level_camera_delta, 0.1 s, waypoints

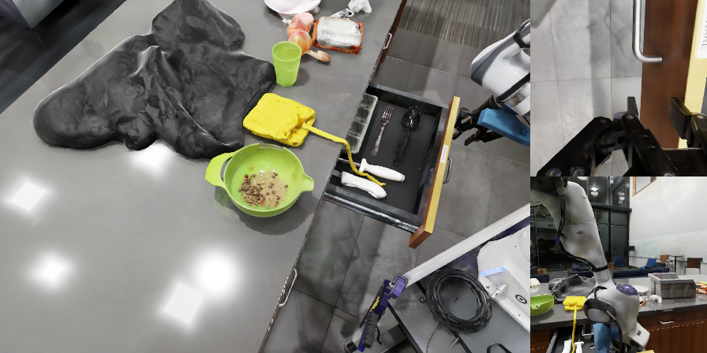R 580 809 616, -20 98 6, -89 -20 40, 32. Camera 763, -1 86 52, 100 1 0

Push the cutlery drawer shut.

R495515520502500496499
